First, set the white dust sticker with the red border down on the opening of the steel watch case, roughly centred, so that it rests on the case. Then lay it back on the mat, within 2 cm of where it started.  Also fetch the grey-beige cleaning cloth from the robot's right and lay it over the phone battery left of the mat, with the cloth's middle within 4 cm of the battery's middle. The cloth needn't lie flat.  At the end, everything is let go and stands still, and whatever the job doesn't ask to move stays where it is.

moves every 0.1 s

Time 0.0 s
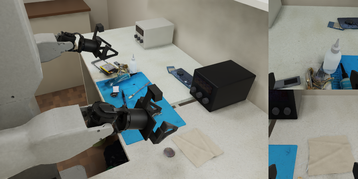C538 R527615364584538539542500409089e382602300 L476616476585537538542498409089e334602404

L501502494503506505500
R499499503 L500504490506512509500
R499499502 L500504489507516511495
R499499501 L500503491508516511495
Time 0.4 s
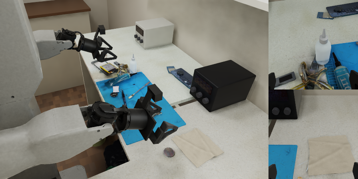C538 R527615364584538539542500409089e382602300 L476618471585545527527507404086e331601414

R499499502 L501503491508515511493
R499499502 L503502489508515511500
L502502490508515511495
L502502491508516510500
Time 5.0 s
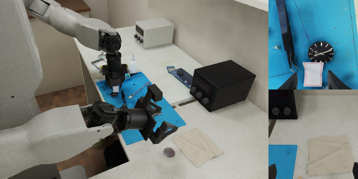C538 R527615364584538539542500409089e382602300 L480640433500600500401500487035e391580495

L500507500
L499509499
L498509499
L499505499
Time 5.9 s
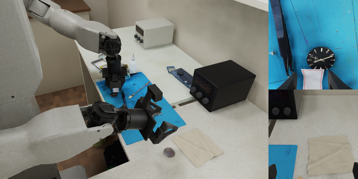C538 R527615364584538539542500409089e382602300 L480643433500600500401500487038e390582494

L497507501500499500505
L498509501
L498509501
L498509501
L498509501e495505495
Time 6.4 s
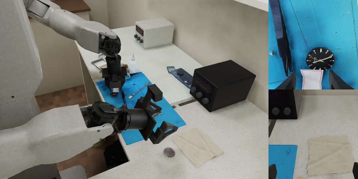C538 R527615364584538539542500409089e382602300 L480644433500600499401500487039e390582493

L498509501e495505495
L498509501
L498509501
L498508501
L498508501
L498508501
L498504501
L498500501
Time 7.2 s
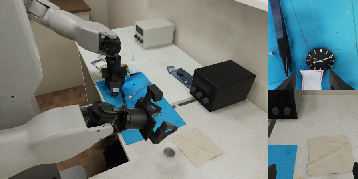C538 R527615364584538539542500409089e382602300 L480644433500600499401500487039e389583493

L496500501501500500505
L495499500
L496499500
L498500501
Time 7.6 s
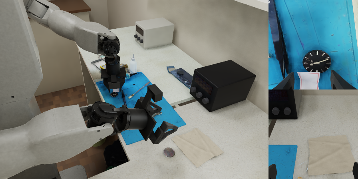C538 R527615364584538539542500409089e382602300 L479644432500600500401500487043e389583493

L499500502
L499500502
L499500502
L499500502
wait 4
L500501500
L500503500
L500504500500500500495
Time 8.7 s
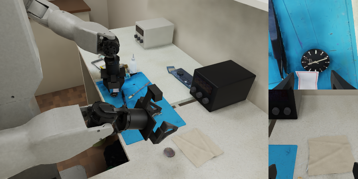C538 R527615364584538539542500409089e382602300 L478644433500600500401500487043e388583493

L501504500500500500495
L501504500
L501503500
L500502499
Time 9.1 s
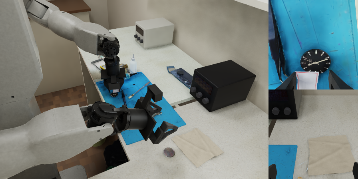C538 R527615364584538539542500409089e382602300 L478645433500600500401500486038e388583493

Le497504496
Le497504496
L499501498
L500500498
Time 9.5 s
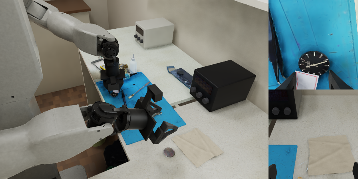C538 R527615364584538539542500409089e382602300 L478646433500600501401501486038e387584492

hold
hold
hold
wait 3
L501500500500500500495
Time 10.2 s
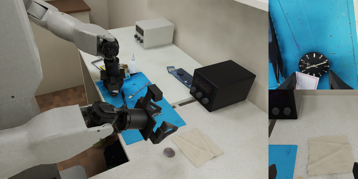C538 R527615364584538539542500409089e382602300 L478646433500600500401500487037e387584492

L503500500500500500495
L503500500500500500493
L503500500
L502500500500500500490
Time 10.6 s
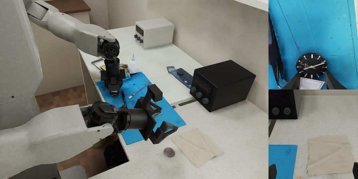C538 R527615364584538539542500409089e382602300 L478646432499600500401499487028e388584491

L501500500500500499492
L500500500500500500494
L500500500500500500495
L501500500500500500495
L500501500500500500505
hold
L500490500
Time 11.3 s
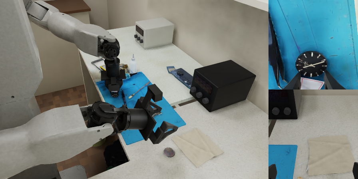C538 R527615364584538539542500409089e382602300 L478646432499600500401499487027e388584492

L500480500
L501473501
L503471503
L502483504
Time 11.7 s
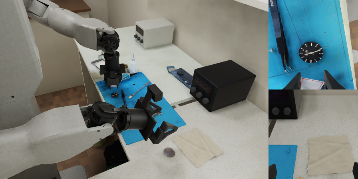C538 R527615364584538539542500409089e382602300 L478638431499600499401499488027e389582493

L502493503
hold
hold
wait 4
L495495513500505500500
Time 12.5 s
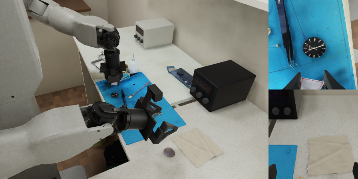C538 R527615364584538539542500409089e382602300 L478636432500600500401500488027e389580495

L490490526500510500500
L489490530501509500500
L489493532501509500500
L487494532500512500500
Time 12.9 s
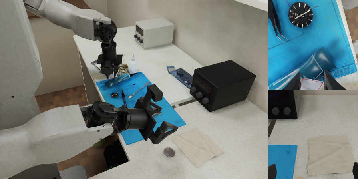C538 R527615364584538539542500409089e382602300 L474633444500600501400500503027e383574502

L488496527500510500500e485475521
L488497532501510500500e485472522
L488497534500513500500
L492497530500510500500
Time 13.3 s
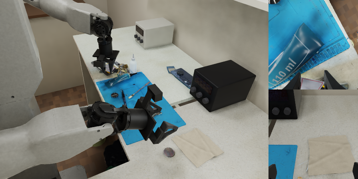C538 R527615364584538539542500409089e382602300 L469632455500600500402500519027e376565509

L489498532501509500500
L488499532500512500500
L489499527500510500500
L487500532501510501500
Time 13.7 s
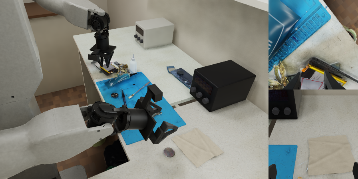C538 R527615364584538539542500409089e382602300 L465632464500600501405500532027e370558513

L488499533500512500500
L489499529500510500500
L487499532501509501500
L488499533500512500500
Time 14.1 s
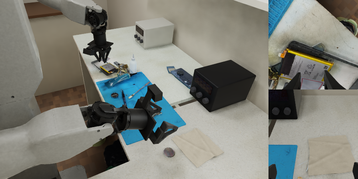C538 R527615364584538539542500409089e382602300 L460632477500600500412500548027e363550516

L490499529500510500500
L488499533501510501500
L488499534501512500500
L490499530500510500500
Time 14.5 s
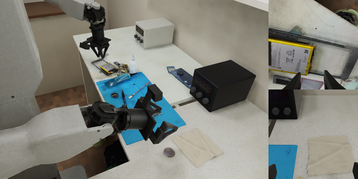C538 R527615364584538539542500409089e382602300 L456632488500600500421500562027e357543518

L487500532501510501500
L487500533500512500500
L489500527500510500500
L489502527501507501500
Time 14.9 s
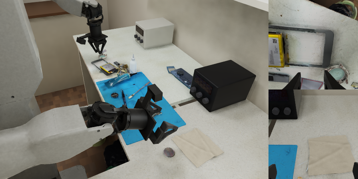C538 R527615364584538539542500409089e382602300 L452632500501600500431500572027e353537519

L491504523500507500500
L492505519500506500500
L493503513500504501500
L494503511500503501500
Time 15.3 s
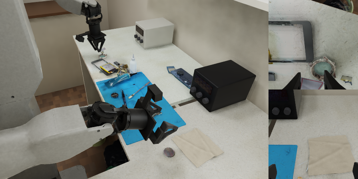C538 R527615364584538539542500409089e382602300 L450633507501600501437500577027e351534520

L496504508500503500500
L496505508500503500500
L496504507
L495504507500502501500
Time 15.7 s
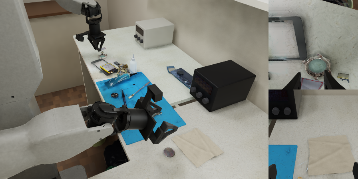C538 R527615364584538539542500409089e382602300 L449634510502600501439500579027e350534520

L495504506500503501500
L495504506
L496504504
L497503502
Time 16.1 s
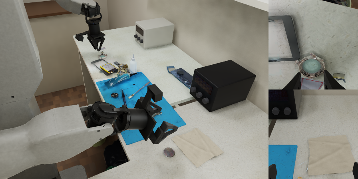C538 R527615364584538539542500409089e382602300 L448635512501600502441500581027e350533520

L498502500
L498501499
L498501499
hold
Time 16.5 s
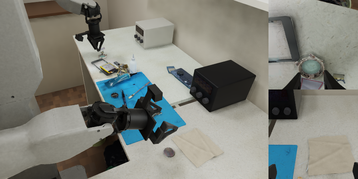C538 R527615364584538539542500409089e382602300 L448635512501600501441500581027e350533520

hold
hold
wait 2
L499506501
L499511501
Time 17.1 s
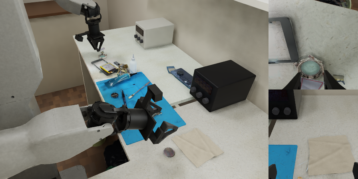C538 R527615364584538539542500409089e382602300 L448635512501600501441500581027e350533520

L498513501
L499511499
L501507499
L502506499
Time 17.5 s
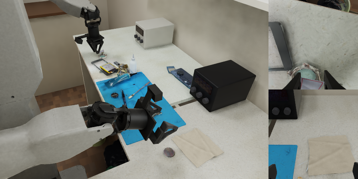C538 R527615364584538539542500409089e382602300 L446639514500600501441499581027e350535519

L502507499
L501509498
L501508498
L501505499
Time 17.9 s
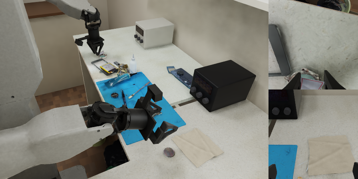C538 R527615364584538539542500409089e382602300 L446642513500600501441499581027e351536519

L502501499
L502500499
L502500499
L502500499
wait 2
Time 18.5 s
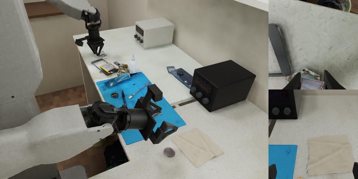C538 R527615364584538539542500409089e382602300 L447642513501600501441499581027e351536519

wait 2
L501502498
L502504496
L502506496
L500508498
L498506500
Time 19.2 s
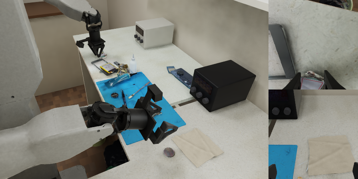C538 R527615364584538539542500409089e382602300 L447644512501600501441500581027e352538519

L498503500
L499501500500501500514
L500500500500501500512
L499500500500500500508
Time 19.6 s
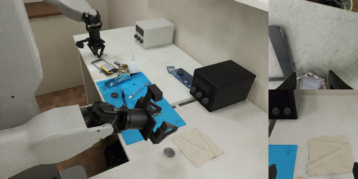C538 R527615364584538539542500409089e382602300 L447645512501600501441499581038e352538519

hold
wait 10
L500501500499508500500
L500501501500516500500
L500502502501511500500
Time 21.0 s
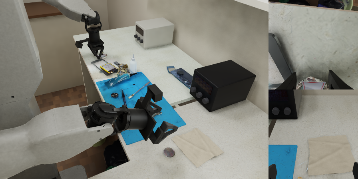C538 R527615364584538539542500409089e382602300 L447646512501600501452499588038e352538519

L501502502
hold
hold
L502500500499500500484
